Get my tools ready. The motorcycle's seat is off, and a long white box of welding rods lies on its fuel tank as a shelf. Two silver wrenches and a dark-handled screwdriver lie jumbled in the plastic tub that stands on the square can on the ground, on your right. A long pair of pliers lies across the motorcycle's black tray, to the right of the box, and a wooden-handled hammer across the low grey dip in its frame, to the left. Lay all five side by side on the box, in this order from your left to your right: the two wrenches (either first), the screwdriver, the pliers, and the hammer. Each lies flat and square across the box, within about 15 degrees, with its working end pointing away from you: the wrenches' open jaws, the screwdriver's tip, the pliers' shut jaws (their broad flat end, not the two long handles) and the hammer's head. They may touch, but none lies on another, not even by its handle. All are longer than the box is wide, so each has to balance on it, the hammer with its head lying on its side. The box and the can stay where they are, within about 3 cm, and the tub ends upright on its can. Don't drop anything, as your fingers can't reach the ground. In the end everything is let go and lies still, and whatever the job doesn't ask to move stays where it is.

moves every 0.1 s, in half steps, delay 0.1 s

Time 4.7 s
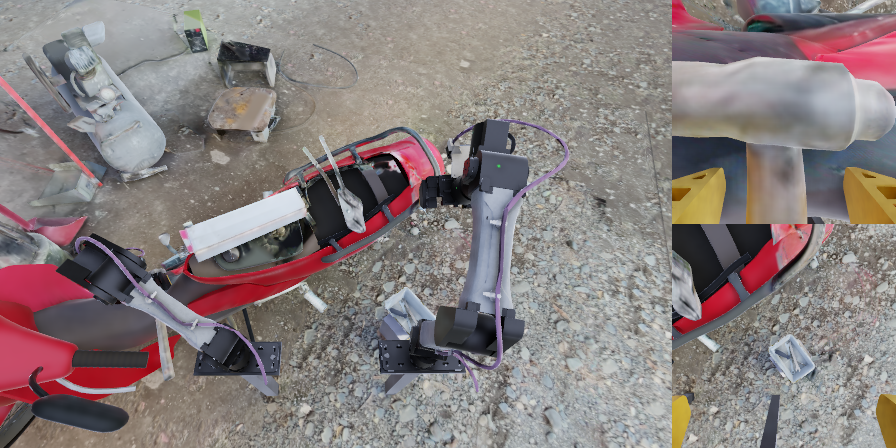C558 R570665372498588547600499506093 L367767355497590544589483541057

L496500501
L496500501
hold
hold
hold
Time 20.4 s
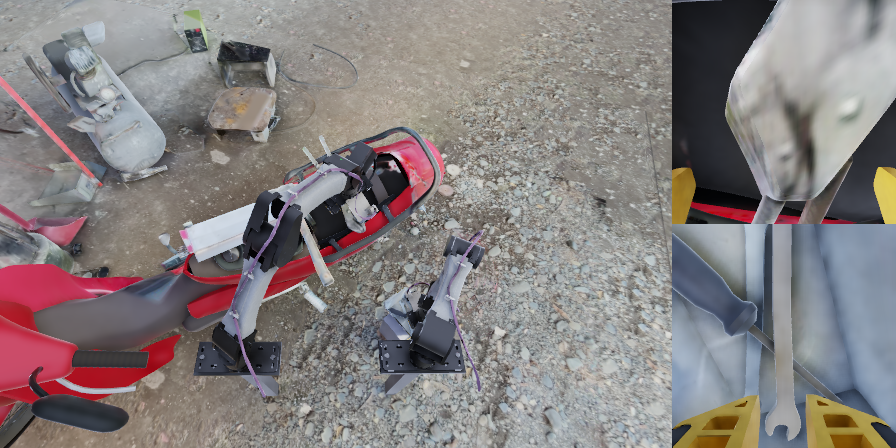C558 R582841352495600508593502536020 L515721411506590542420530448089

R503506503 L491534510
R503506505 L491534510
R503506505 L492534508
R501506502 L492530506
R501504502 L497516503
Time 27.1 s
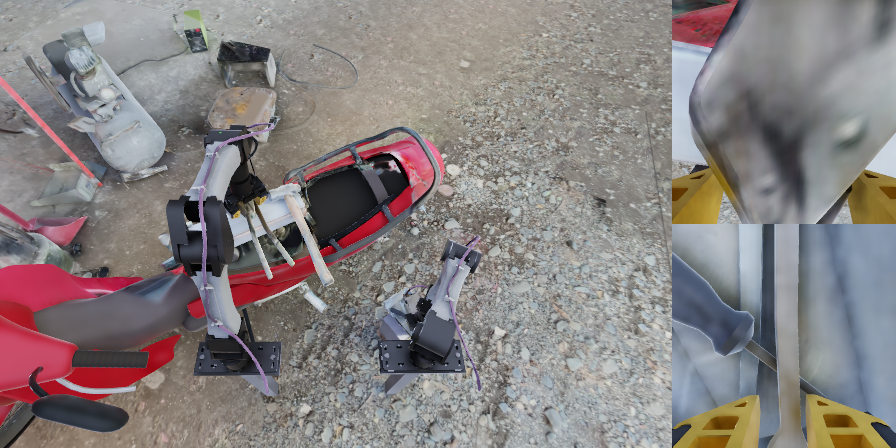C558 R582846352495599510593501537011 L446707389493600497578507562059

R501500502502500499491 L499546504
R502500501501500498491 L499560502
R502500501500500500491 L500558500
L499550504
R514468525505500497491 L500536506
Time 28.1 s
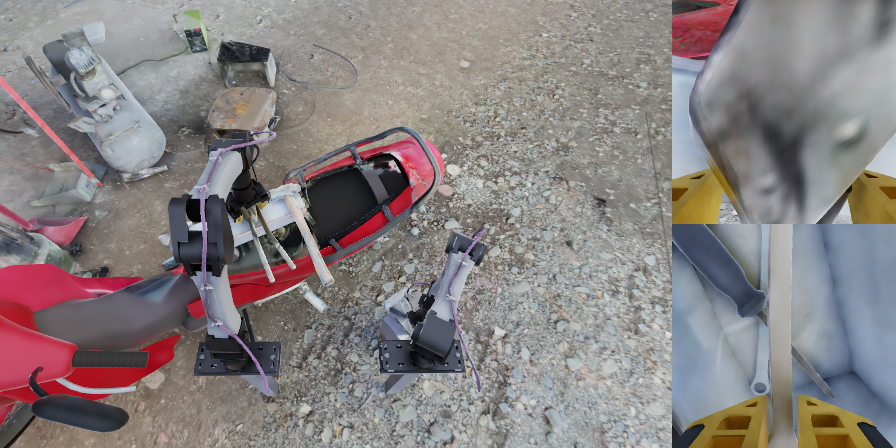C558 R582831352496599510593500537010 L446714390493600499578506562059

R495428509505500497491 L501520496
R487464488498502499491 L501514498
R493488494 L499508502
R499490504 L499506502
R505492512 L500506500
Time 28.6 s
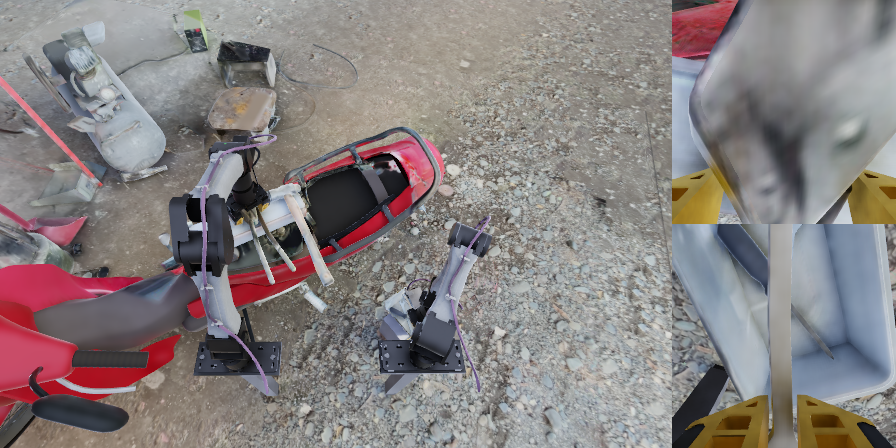C558 R579824348495600508593502537010 L446716390493600498578507562059

R505492514 L501506498
R505492512 L501504498
R505492512 L501504498
R505494512
R507494512
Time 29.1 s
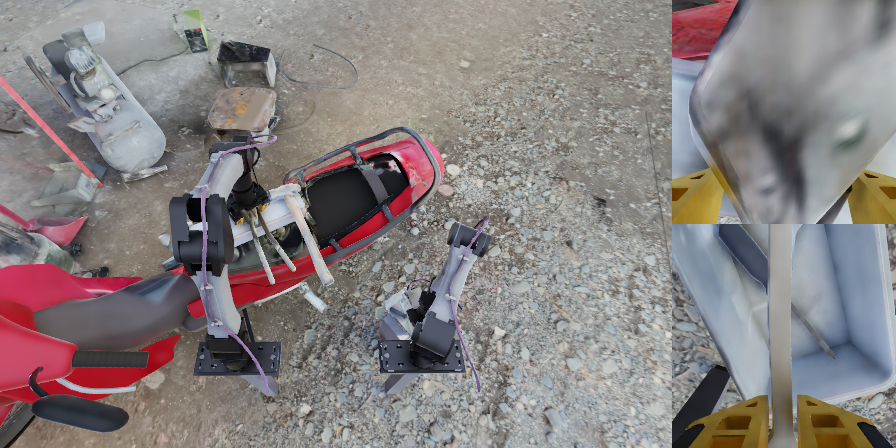C558 R579824348495599509593502537010 L446717390493600498578507562059

R507494512
R508494510
R508494510
R506494510
R504498507
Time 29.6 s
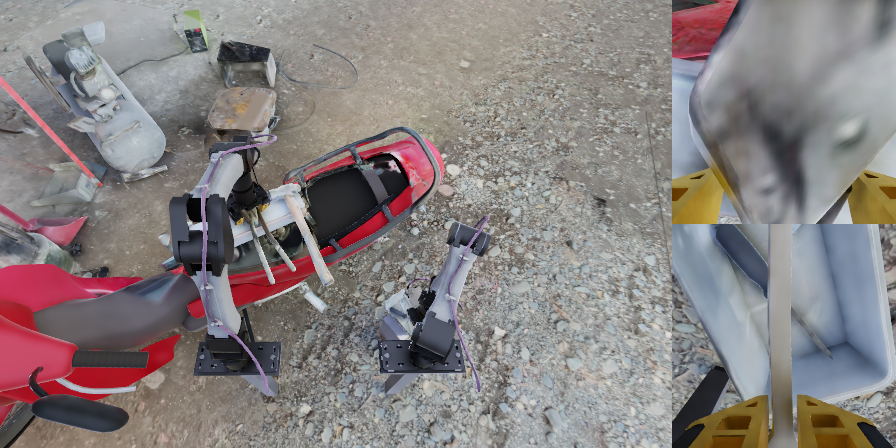C558 R579823350496599509593501536010 L446717390493600498578507562059

hold
hold
hold
R499478510506500508491 L500500500498500499516
R499454520511502513491 L500498500500500500516
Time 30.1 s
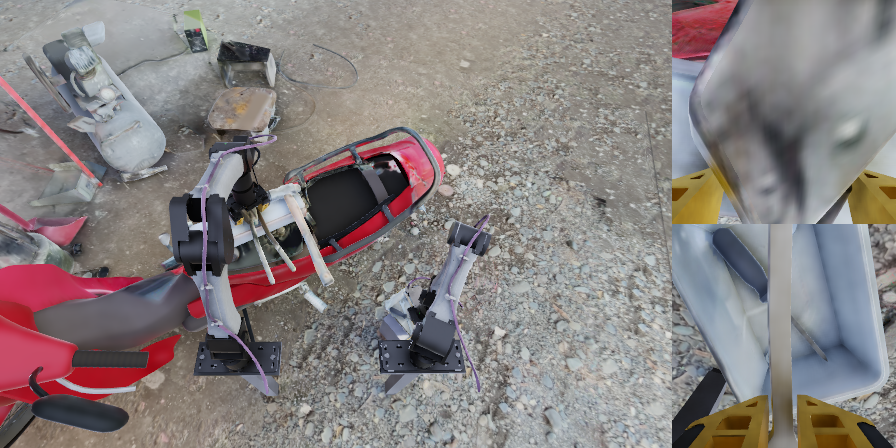C558 R580822350496599510593500536010 L446717390493600498578507562059

R496420536521502520491 L500498500500500500514
R495398550530502529491
R487372555538500535491 L498472501
R479356554543498541491 L497446503501500502500
R471344552548496544491 L501414502502498499500
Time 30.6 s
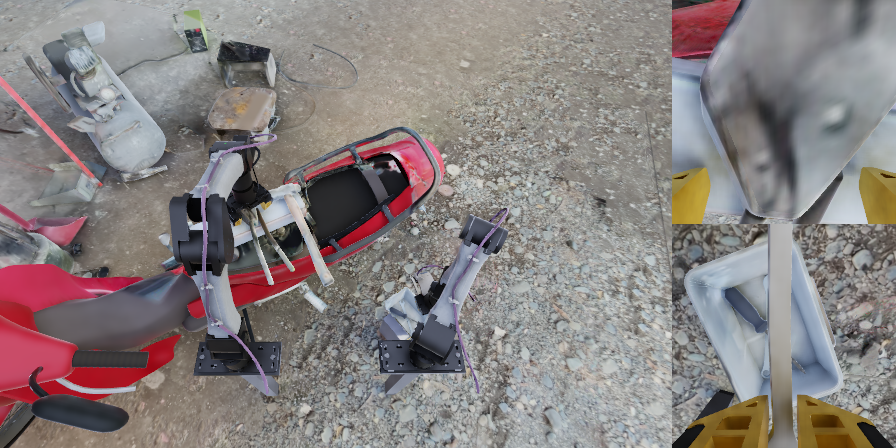C558 R582800361487595530595503532010 L447715390494600498578506562073

R470342552553492543491 L507394496503498497500
R468340549557490542491 L541388478502492478500
R466336549559488541491 L577390461500484461500
R463332546562486539491 L612398445497478441500
R465328546565484536491 L638392442499474427500
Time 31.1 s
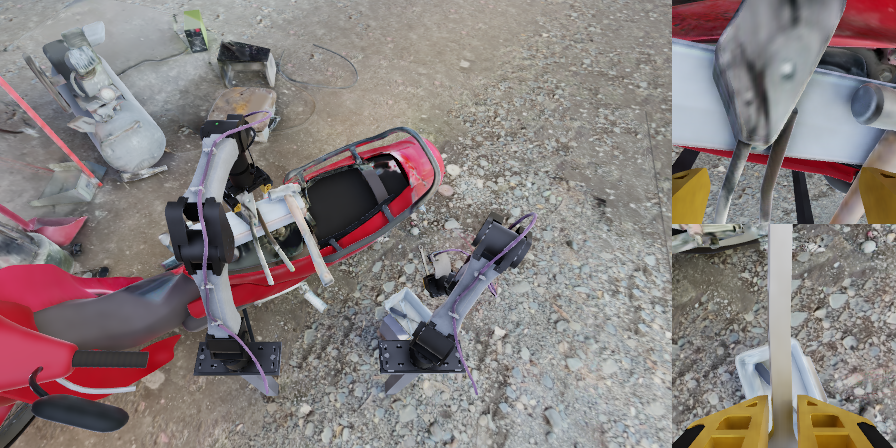C558 R580766371472575560593507535010 L454699390507600500574495567073

R464324542565480534491 L654380442497472418500
R462322535563478534491 L660374446495470412500
R459320530561474529491 L659376447485472409500
R454318523559472526491 L659376449477476407500
R451318514556468521491 L653372448472482405500
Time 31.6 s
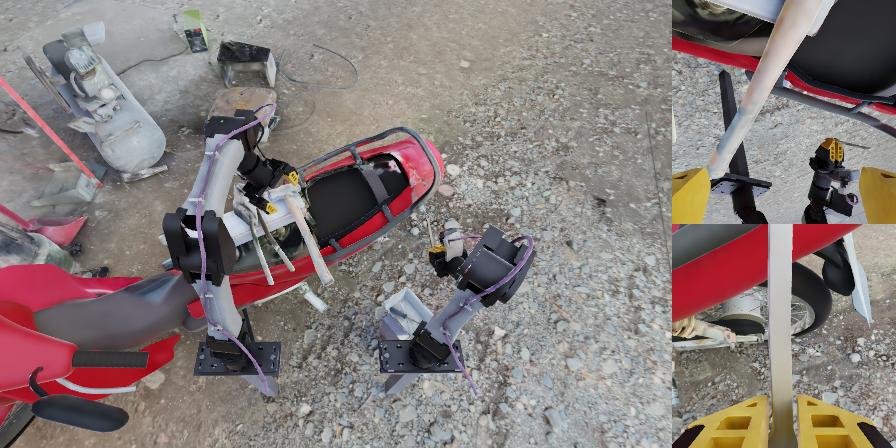C558 R576729380459542581589498546010 L481683383552585498553469579073

R445320504555464517491 L648366449468488404500
R439322496556462509491 L633366453468494413500
R432324490555460502491 L617370457472500420500
R417328484555458494491 L586388465478502434500
R411332478557458488491 L562404471485504446500
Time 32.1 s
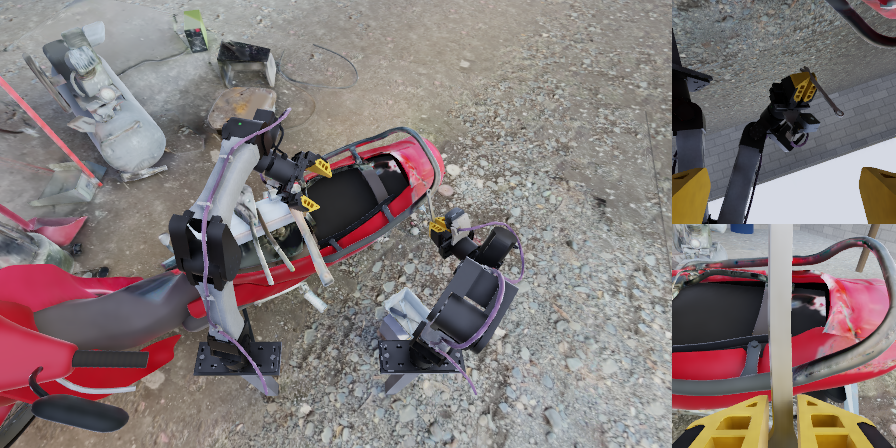C558 R566694380444513582579479558010 L505667376584552486534469589073

R390352479555456488491 L535424476493502463500
R376368483553456489491 L520438479501502473500
R358402491541454501491 L511450480503502480500
R351424499535458507491 L508454479507502483500
R366452505523466516491 L508456479508504486500
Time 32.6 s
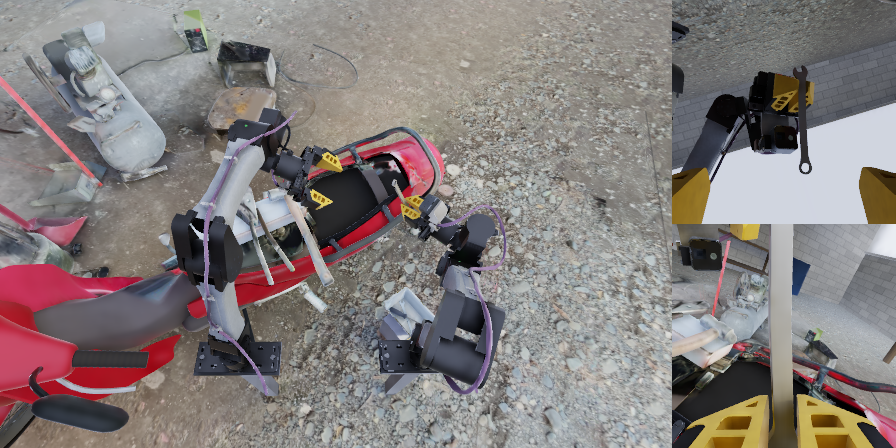C558 R536672374419494558555457572010 L509663376589542484530471591073

R388474516513478522491 L508456479507504488500
R421482518507490520491 L505462483507504489500
R440484515506496518491 L503472488506502491500
R473480516507502514491 L503486497
R493482517508506510491 L502496501
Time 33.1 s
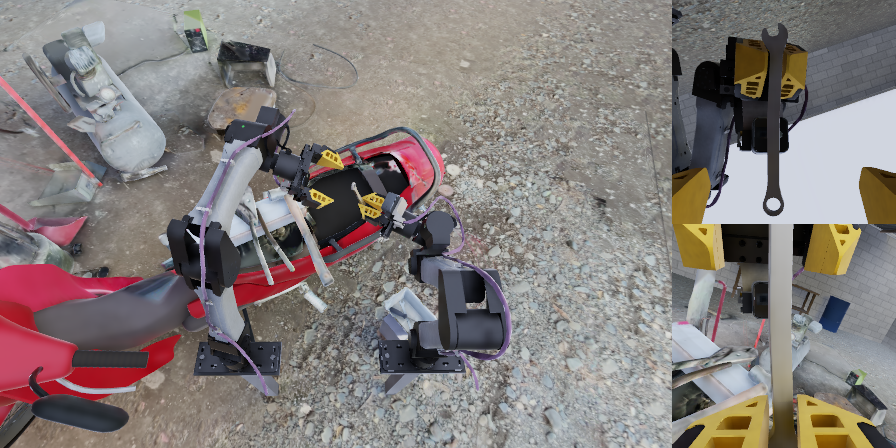C558 R516671372411485543545462581010 L509657373591537484530466589073

R507486519507508506491
R506486516507508504491 L499506502
R505490514505506503491 L499506502
R505492514505506503491 L499506502
R503494511 L499506502
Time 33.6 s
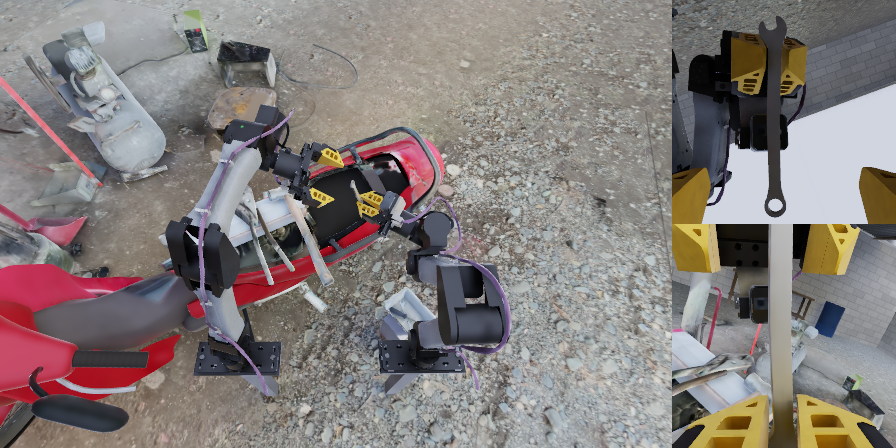C558 R517670374413483545548462579010 L510657373592537484529465589073

R502494509 L499506502
R501492504 L499506502
R501492502 L499506502
R499494502 L499506502
R499496502 L499504502
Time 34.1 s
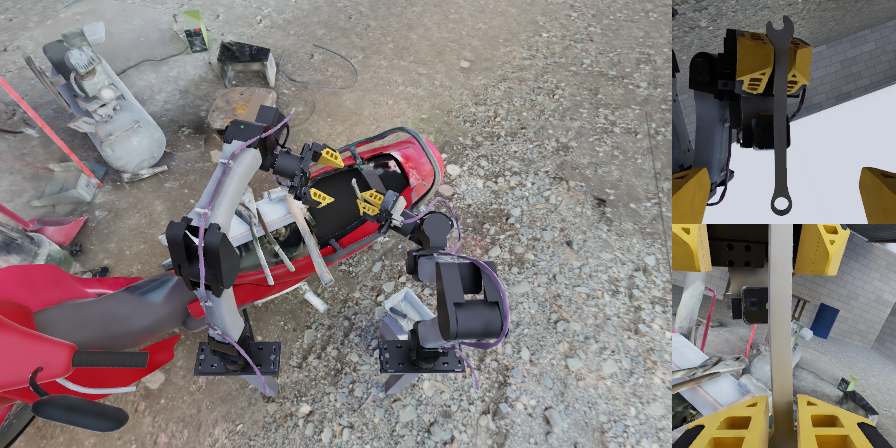C558 R517669375413481546550461578010 L510657373592537484529466589073

L499504502
L499504502
L499504502
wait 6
L512510501
L523518500501500504500
L537524500
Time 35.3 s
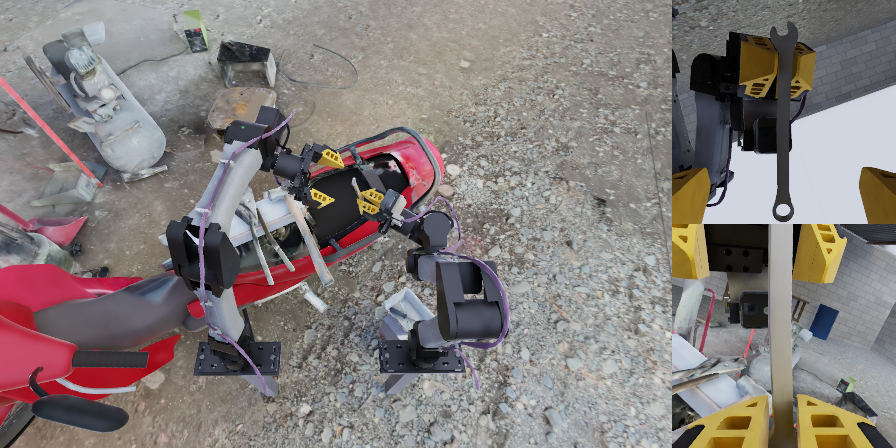C558 R517669375413481546550461577010 L511659373591537483530468590073

L546520500509498505500
L547516502513494506500
L547506504515492504500
L540494507518492503500
L532490511518492501500
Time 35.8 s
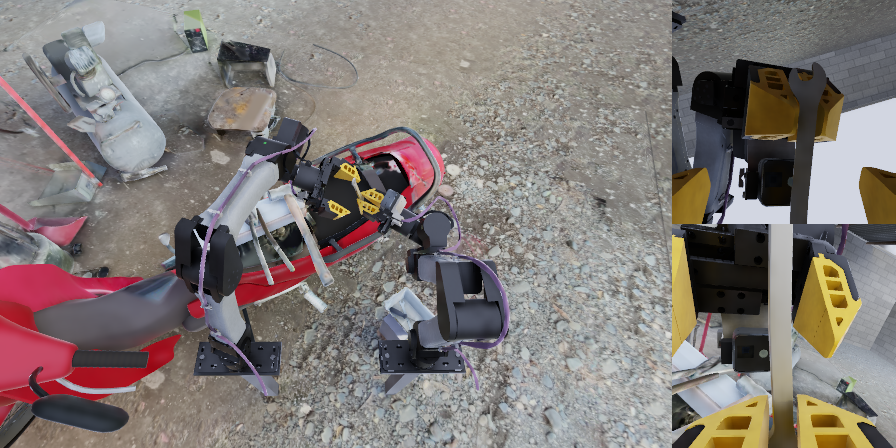C558 R517669375413481546550461577010 L521667371590540481532471590073

L517486513516492500500
L508482510515494500500
L500478508515494500500
L499478504513496499500
L499478502513496499460
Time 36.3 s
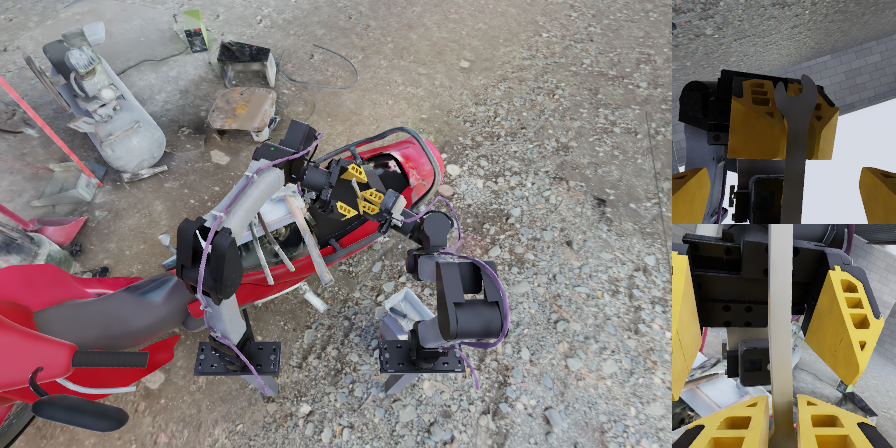C558 R517669375413481546550461577010 L523668373590541483531469590073

L498478501513496499460
L498480499511498499460
L500488500506498500466
L501498502502500501476
L501502502499500502491
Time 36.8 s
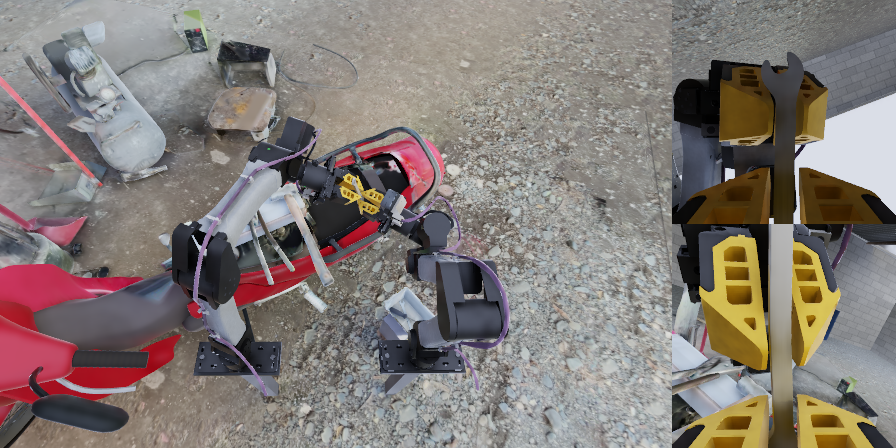C558 R517669375413481546550461578010 L523665373590541486530464589010

L501502502499500502491
L501502502499500502491
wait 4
R500500500500500500530
R500500500500500500530
R500500500500500500521
hold
hold
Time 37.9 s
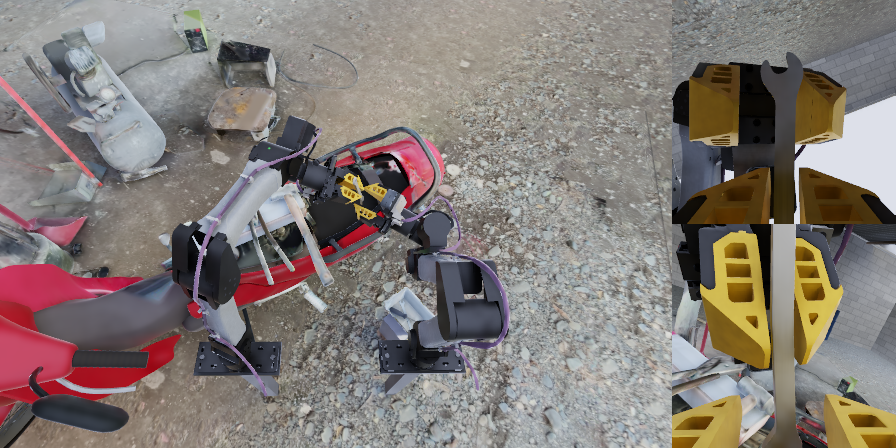C558 R517669375413481546550461578038 L523665373590542487530464589010

hold
R517504492 L481498509
R534508482 L462492519
R575506477509510488500 L426504522516496510491
R609506473516520477500 L391522520531492523491
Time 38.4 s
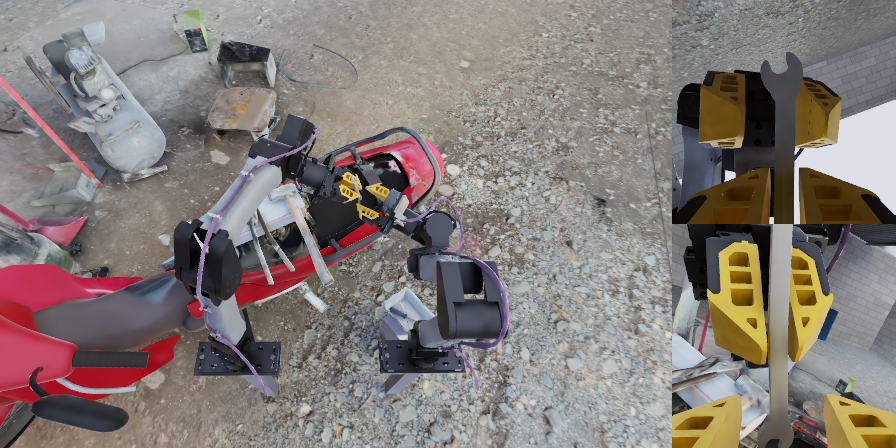C558 R522669375415482549552460576038 L519665376589544489529464589010

R634514472517530467500 L365548507546492543491
R638528471513532460500 L350560497559492559491
R627578480492530469500 L336564485563498573491
R615616489472528480500 L329564483564502579491
R590654497458522495500 L323568490562508587491
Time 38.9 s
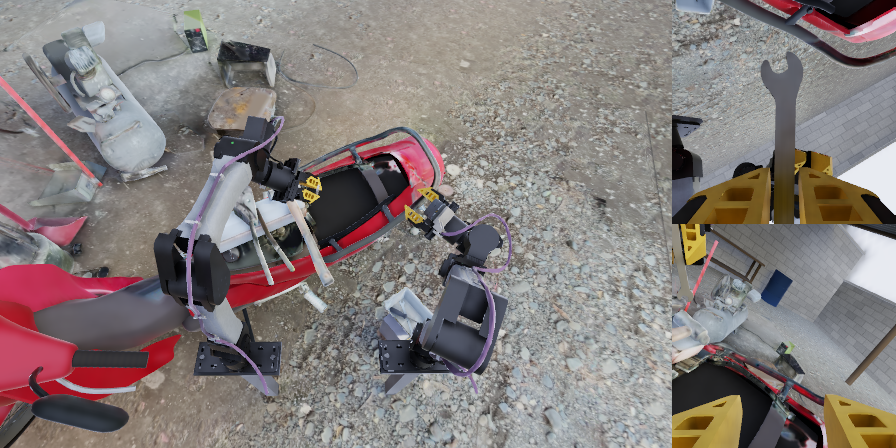C558 R553673375430493571561442555038 L492675379571570512537449578010

R574676501451520505500 L318574491556510592491
R554692500448518509495 L316570492549514596491
R543694493448520507495 L313562495546516599491
R533690484449522497500 L309550501543520603491
R531690477449524490500 L306544506540522606491
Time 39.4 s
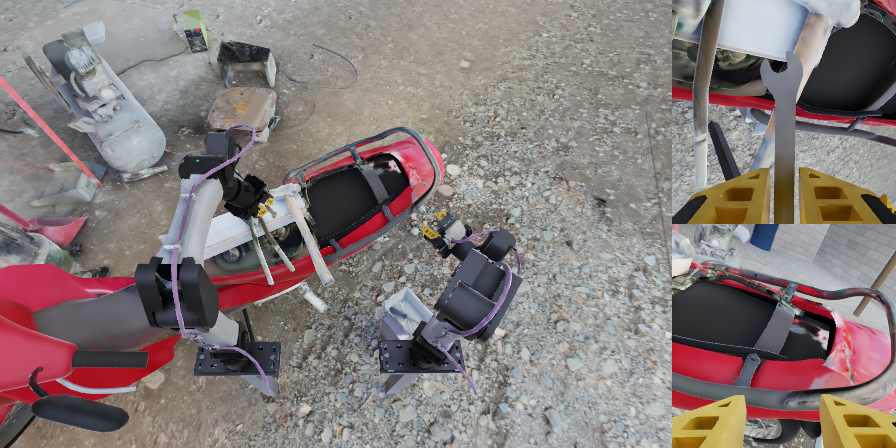C558 R567706379442515580571462559034 L459689378528591531567458562010

R525690469446520484500 L301534509533522608491
R522690463444518479500 L298528510528520611491
R522684458441512472500 L323538511523516601491
R524680457442506468500 L347550509517514590491
R522676456441498464500 L395544511514510564491
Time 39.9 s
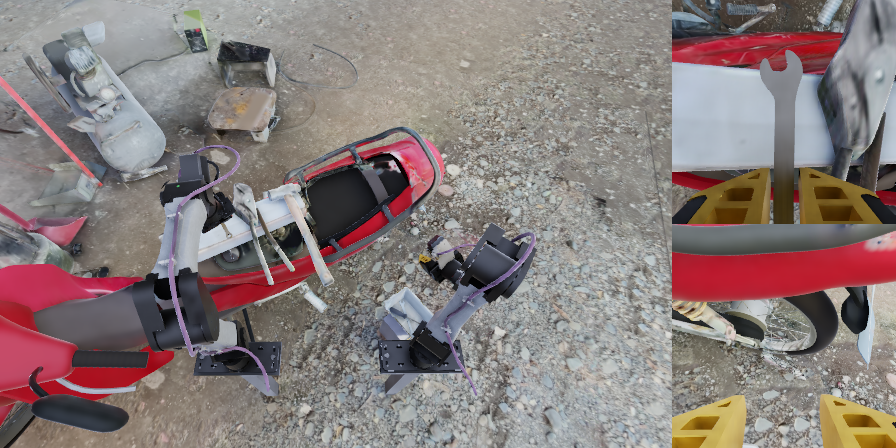C558 R572744375455550574575476562034 L427702376483591539587496550010

R517676451438492463500 L429532516515506543491
R509676444436486462500 L455502521519502530491
R506674439434480461500 L466492518517500521491
R503676435434478461500 L472486511514498518491
R504674431432476459500 L473486507510496515491
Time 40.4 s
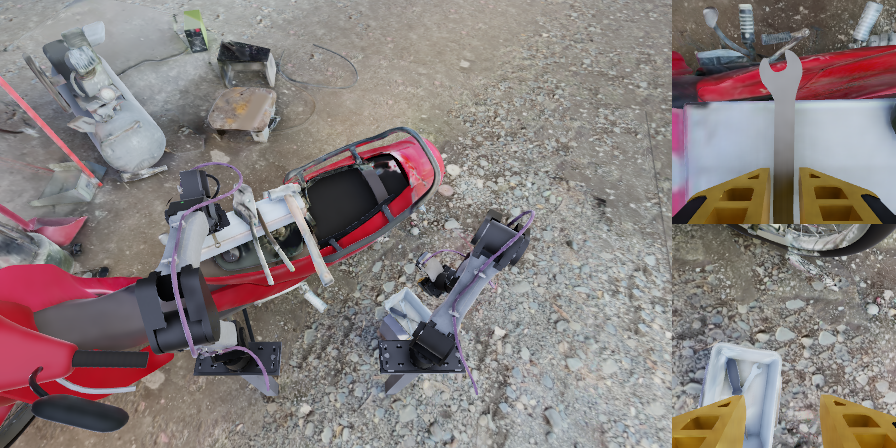C558 R577781369468583545565485574034 L421708378473586542589506545010

R501672426435474458500 L477490502509496513491
R502670422439474459500 L477490500509496513491
R499656427449480466500 L482492499508496510491
R495640434459486475500 L487488501506496508491
R494602447473492486500 L493488502505498503491
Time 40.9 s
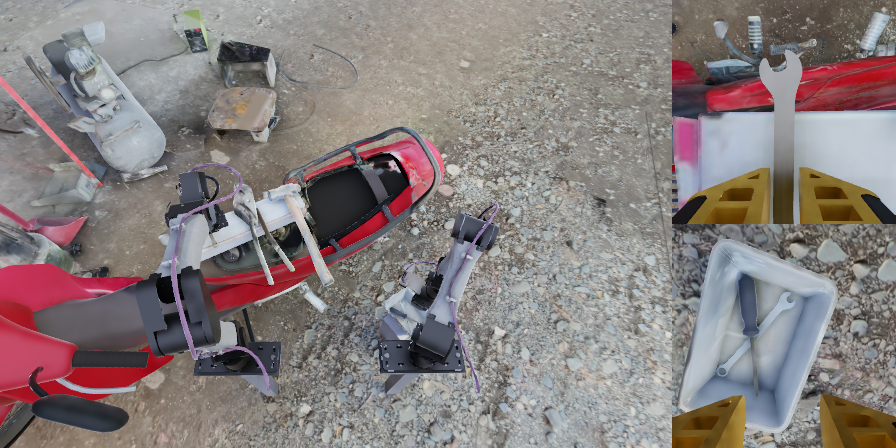C558 R578816361487598513550495586034 L419707378468584544588509547010

R492572461483498493500 L496494501
R490536466488500499500
R489516470491500502500
R487506472491500504500 L502502499
R485504469491500504500 L502502499
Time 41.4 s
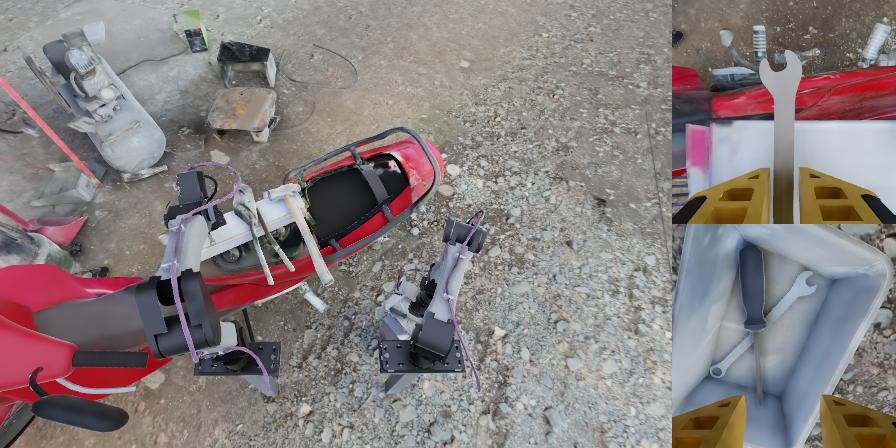C558 R579825360491599509549496587034 L418706378466583545587509548010

R485504469491500504500 L504502499
R484504469491500504500 L502502499
R485504471493500504500 L502502499
R486504474493500504500 L502502499
R488504476493502504500 L502502499
R491502481495502503500 L502502499
